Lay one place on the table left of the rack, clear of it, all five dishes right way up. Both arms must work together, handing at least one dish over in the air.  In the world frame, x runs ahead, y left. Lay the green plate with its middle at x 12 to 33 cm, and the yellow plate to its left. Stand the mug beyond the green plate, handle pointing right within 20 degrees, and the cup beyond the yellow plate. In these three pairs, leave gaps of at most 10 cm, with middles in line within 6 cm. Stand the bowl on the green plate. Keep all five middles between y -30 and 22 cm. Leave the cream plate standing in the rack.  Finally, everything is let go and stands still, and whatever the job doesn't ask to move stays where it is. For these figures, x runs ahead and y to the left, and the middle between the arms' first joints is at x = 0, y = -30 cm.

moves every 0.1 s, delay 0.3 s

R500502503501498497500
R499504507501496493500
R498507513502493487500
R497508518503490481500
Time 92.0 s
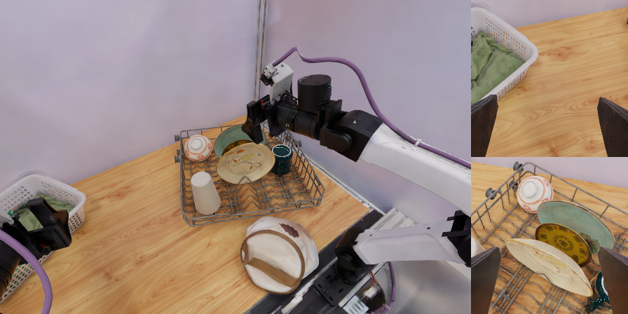C543 R511587383438521575575488565084 L406595315470515594595499530085

R496505520505487479460
R496503520506484478460
R497504519507483478470
R497506519506482477500
R497507519506481477500
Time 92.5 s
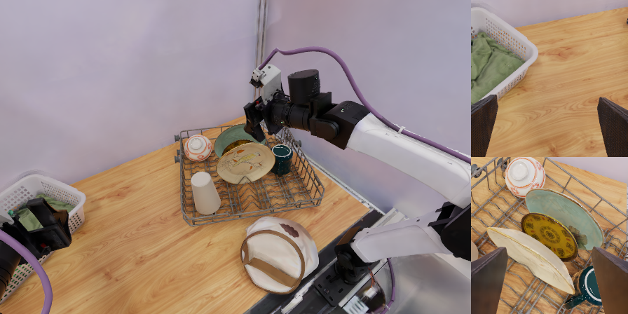C543 R511593390438533571568476570059 L406595315470515594595499530085

R497507520506481477500
R499509521506481477500
R499510521506481477500
R500511521506481478500
R500512522505481478500
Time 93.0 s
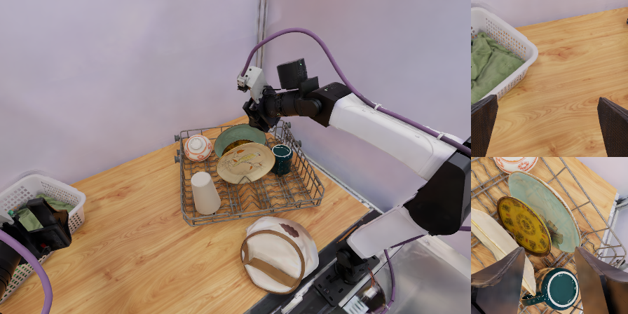C543 R511597399438547563545456578042 L406595315470515594595499530085

R501514523505481478500
R500515524505480478500
R499519522504482481500
R497519519504484484500
R496517515503487488500
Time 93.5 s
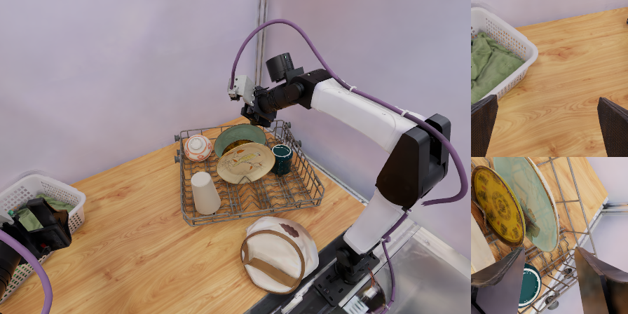C543 R511604409443562554516444581042 L406595315470515594595499530085

R496512513503489491500
R497505511503492494500
R497502509502495497500
R496501507502496499500
R496502506
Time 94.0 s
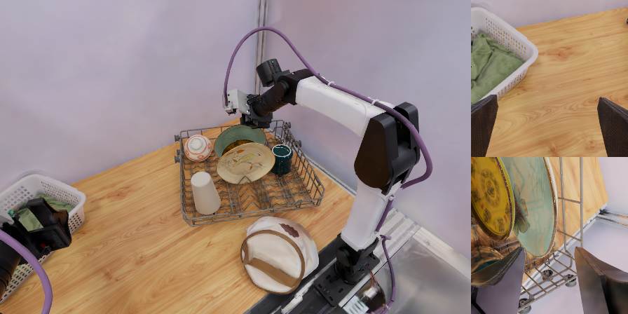C543 R511613416448571547493442581042 L406595315470515594595499530085

R495503507
R495504507
R494506508
R495506507
R496505505
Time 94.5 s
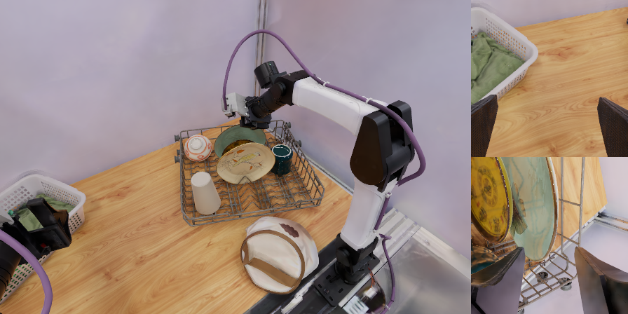C543 R510615418448572546489441580042 L406595315470515594595499530085

R497504503
R498503502
R498504502
R498504501
R498503501
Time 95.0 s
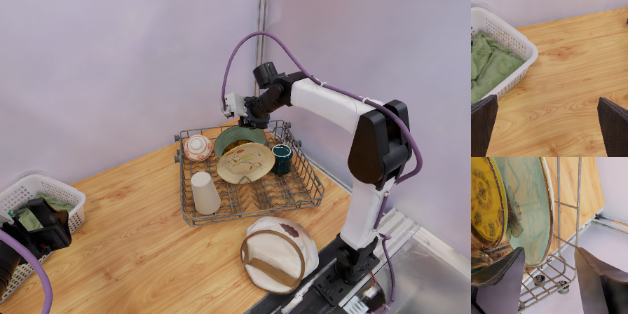C543 R509615419448571547489440579042 L406595315470515594595499530085

R499502500
hold
hold
hold
hold
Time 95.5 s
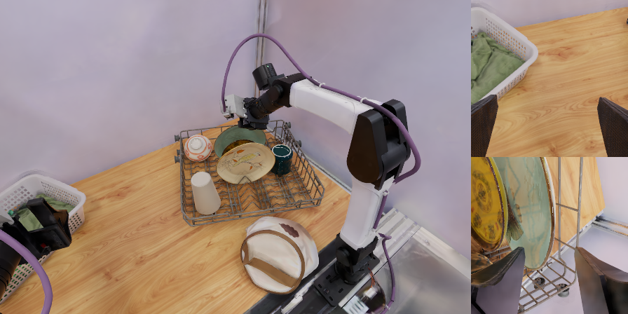C543 R509617420447571546488440579042 L406595315470515594595499530085

R500501501
R499504503
R499505504
R498507505
R498508506
R498507506
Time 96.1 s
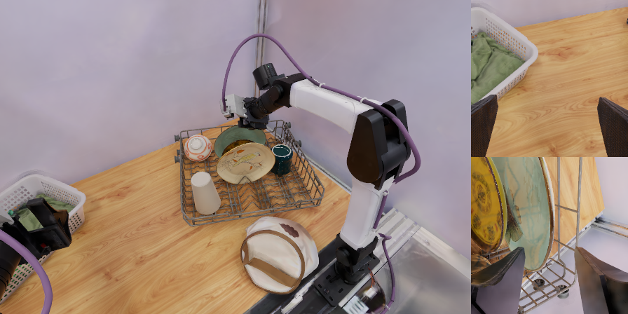C543 R508617420447571546488440579042 L406595315470515594595499530085

R498507506
R498507506
R497506505
R497507505500501500500
R497507506
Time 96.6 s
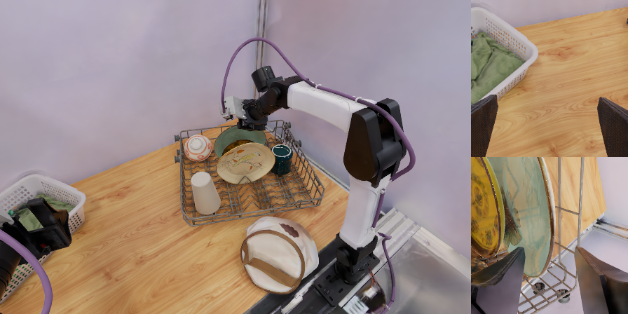C543 R508619422447571546488440579042 L406595315470515594595499530085

R497507505
R496507505
R496507506
R496506505
R496506505
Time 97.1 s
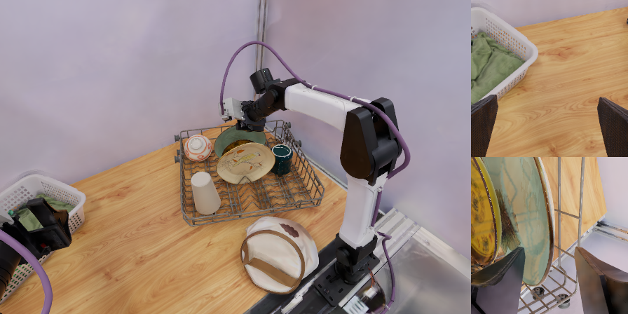C543 R507622424447571546488440579042 L406595315470515594595499530085

R495505506
R495504505
R495504506
R494503506
R494502505
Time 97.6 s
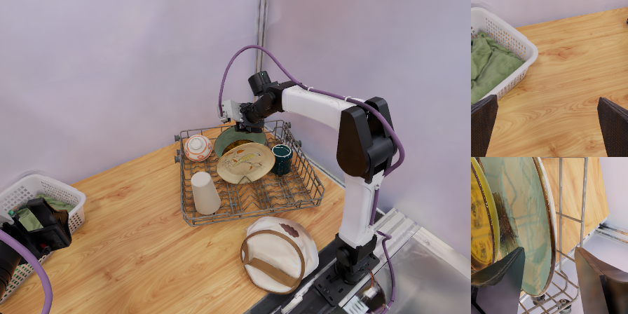C543 R506625425447572546488441580042 L406595315470515594595499530085

R494502506
R493501506
R493500506
R494498505
R495495504
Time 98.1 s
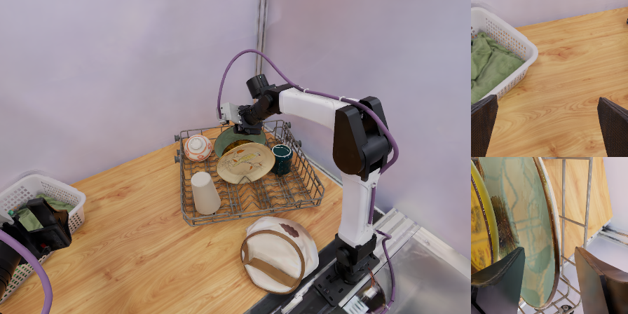C543 R505628427447572545488441580042 L406595315470515594595499530085

R496493504
R496492503
R496492503
R496492503
R497493503
R498494503
R499496501
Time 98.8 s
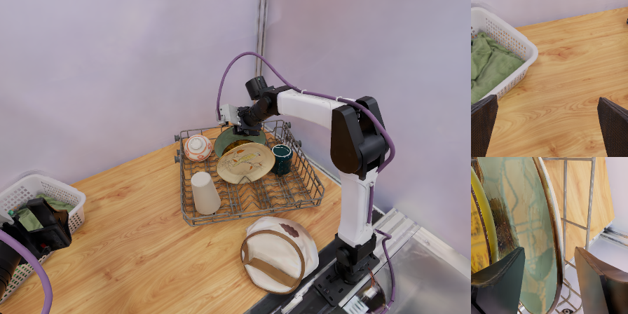C543 R504629428448572545488441580042 L406595315470515594595499530085

R499498500
hold
hold
hold
hold
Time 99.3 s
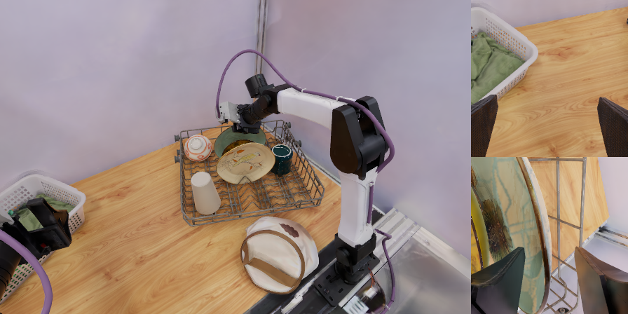C543 R504627429447571547489440579042 L406595315470515594595499530085

hold
R500500500500500500460
R500501500500500500460
R500500500500500500471
R500500501500500500492
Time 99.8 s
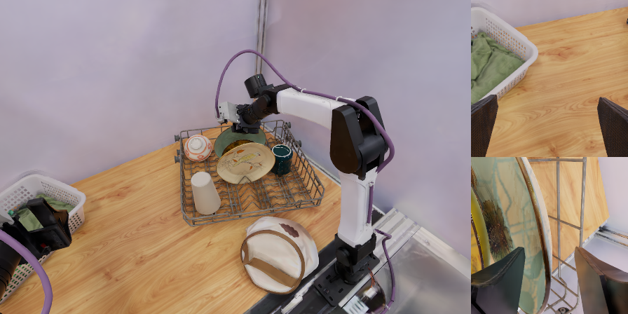C543 R504627429448571547489440579035 L406595315470515594595499530085

R500500501501499500491
R500500501501499500491
R500494499 L501501501500500498500
R501489498503499500491 L501502501500501497500
R502479495505500501491 L503504502500501493500
R502469492507500501491 L504506503500502490500
R503455488510500502491 L506507504500503488462
R505441485514500503492 L506506504500503487462
R506440489515500504492 L504503503500502490473
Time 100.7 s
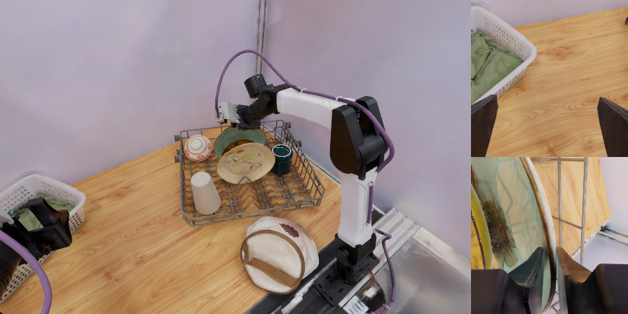C543 R504628428448572547490441580009 L407595315471516594595497530085

R502429492517501508493 L503500502500502490500
R496423492518500510493 L502498502501502491500
R492420493518500512493 L502497502501502491500
R493429495517500511493 L501493502502501494500
R488422498515502515493 L502492502502501494500
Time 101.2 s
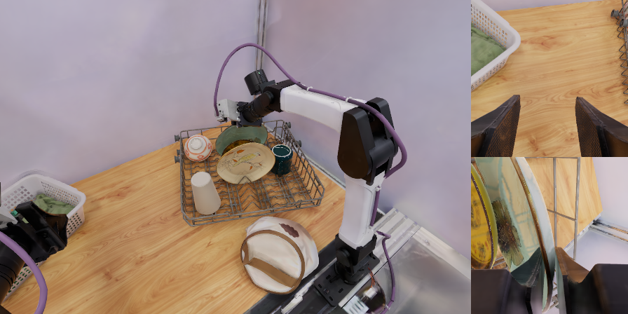C543 R504621424449570550489437577008 L409599316476521595595486528047

R491427501514502514493 L500489502502501496500
R484418502514503518493 L501490502502501495500
R487427502513502516493 L500490502502501496500
R483425500512502518493 L500491502502501495500
R486432500511502516493 L499491501502501496500
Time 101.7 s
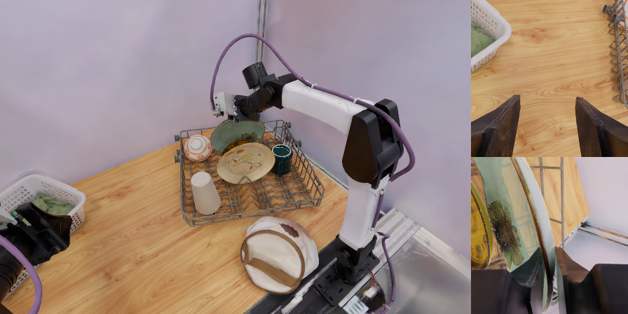C543 R501612422446566552492434575008 L410601317479524595594479527047

R479430497507503519493 L500491502502501494500
R472429494504504522493 L501492502502501493500
R470432493502504523493 L501491503502502493500
R467439485497504525493 L502492503502502491500
R468446478492505526493 L502493504502502490500
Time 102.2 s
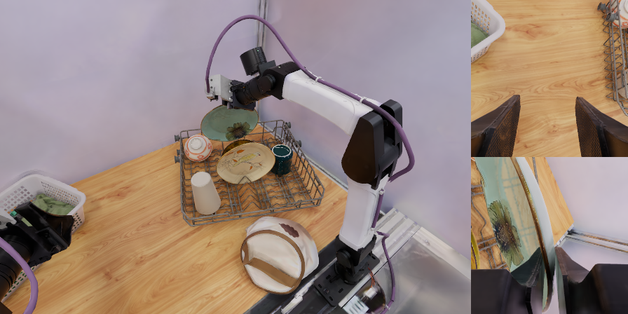C543 R496599421441558555502432574008 L410602317481525595593474526047

R469453471487506526493 L504493504502502488500
R469456467485506527493 L504494504502503488500
R471460464483506527493 L504493504502503487500
R472463463482506527493 L504493504502503487500
R474465463481505526493 L505493504502503487500
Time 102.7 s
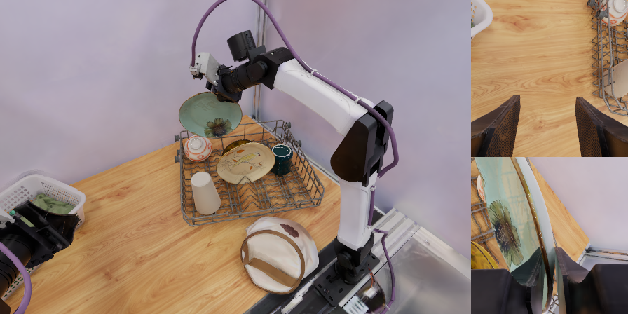C543 R484590414434553552519445581008 L412604318485528595590464524047

R474465463480505526493 L505493504502503487500
R474466463480505526493 L505493504502503487500
R474466463479505526493 L504492504502503487500
R475469463478504525493 L504492504502503487500
R475472462477504525493 L505492504502503487500
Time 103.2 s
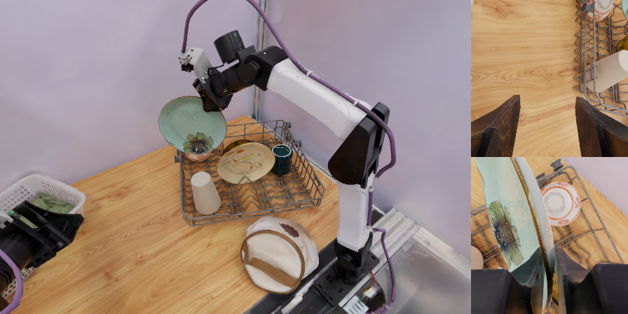C543 R475591401429556544535474590008 L414606319492530595584450523047

R477478462476504524493 L505492504501503487500
R477483461476503524493 L505492504501503488500
R478482462477503526493 L504492503501503488500
R478474462478503529493 L504493503502503487500
R477465463480504532493 L504493503501503487500
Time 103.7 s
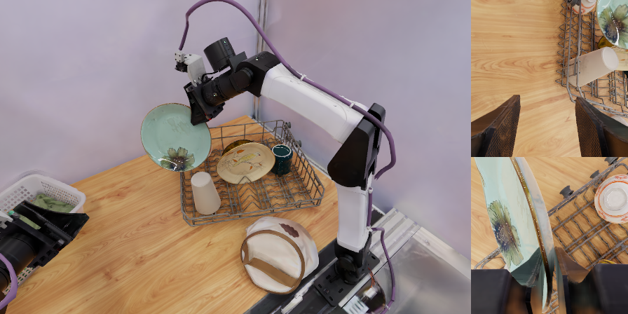C543 R468596389426558533545507589008 L416608320499532595576438521047

R475460465481503534493 L504493504501503487500
R474460465481503535493 L504493504502503487500
R474464465480502534493 L504492503502503487500
R475467465479502534493 L503491503502503488500
R476465467481502533493 L503491504502503489500
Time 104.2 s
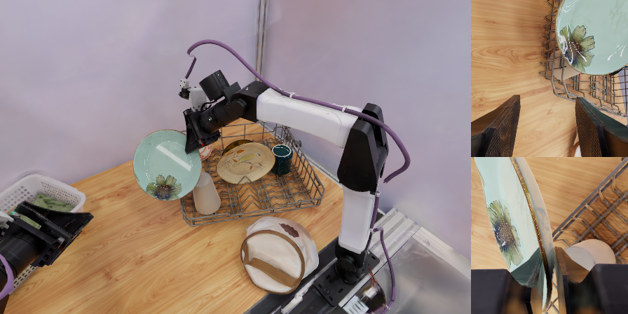C543 R464611377424561522553540575008 L418610321506533594566428521047

R478456474486501531493 L502490504503503492500
R480448477490500530493 L501489504503502493500
R481443481492499530493 L500488503504502494500
R483444481494499529493 L499488503504502495500
R486447481494498527493 L498489503503502496500
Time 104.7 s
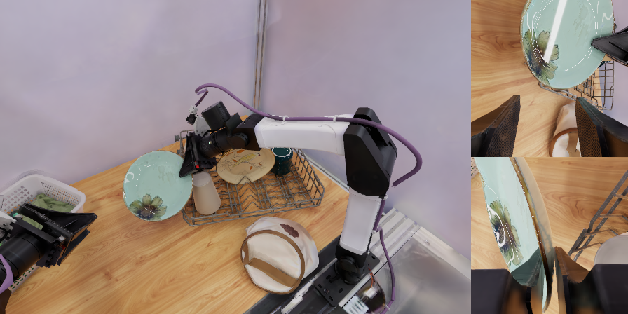C543 R460623368419556514554563556008 L419611322513534593556420521047

R487447482496497525493 L498490503503502497500
R489444485499496524493 L498489503503502498500
R489442487500496523493 L498488503504501498500
R490443487500496523493 L497487503504501498500
R490447486499496523493 L498489503504501499500
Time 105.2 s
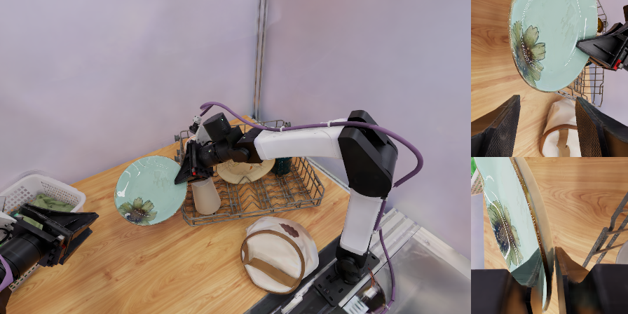C543 R457627364414550512550575543008 L420612322516533593550416521047

R491449484499496522493 L499492502503501499500
R492448485500496521493 L500496501
R492445488502496520493
R492442491503496520493
R493442492504496520493
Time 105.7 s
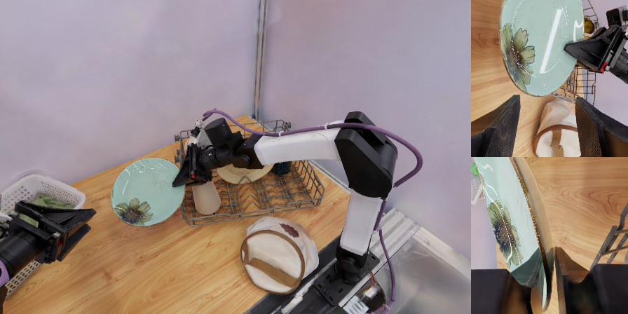C543 R456628362412547511547580537008 L420609323518530594548414518047

R494443492504495520493
R494444492505495519493
R494446493505495518493
R495453496505496516493
R495466499505498512493
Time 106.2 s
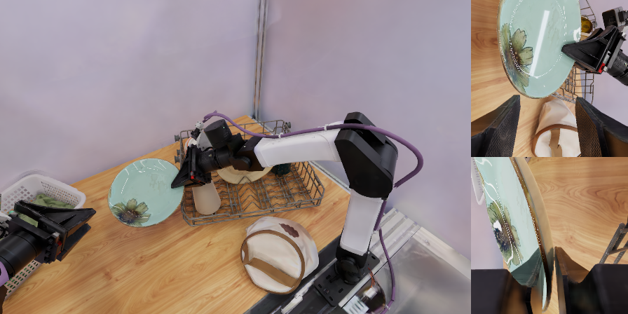C543 R455627361411544510545582535008 L420609323518529594548414518047

R495482502504499507493
R496496504502501503493
R497503505
R498504505
R498506504
